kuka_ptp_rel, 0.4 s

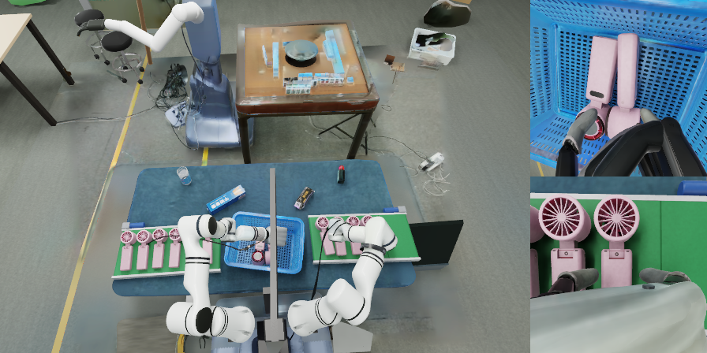R joints 54 -76 18 -86 50 95 -21, 336 -499 108, 41 -2 -91, -4 -100 1, 47, tips 0 91 127, -13 128 154, -14 79 84, -31 80 76, -48 86 70. L joints -100 -81 14 -86 90 32 19, 353 -27 102, -1 24 -97, -5 -97 -24, 51, tips 16 85 131, 34 133 146, 27 79 92, 41 82 80, 57 89 63. Camera -125 12 1394, 54 -3 -84, -8 -100 -2

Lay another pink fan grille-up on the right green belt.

R: PTP_REL {A1 0.05, A2 -0.03, A3 -0.03, A4 0.08, A5 0.03, A6 0.03, A7 -0.07}
R: GRIP(53.6)
L: PTP_REL {A1 2.12, A2 -4.08, A3 -0.20, A4 3.42, A5 -0.48, A6 0.17, A7 1.84}
L: GRIP(47.8)
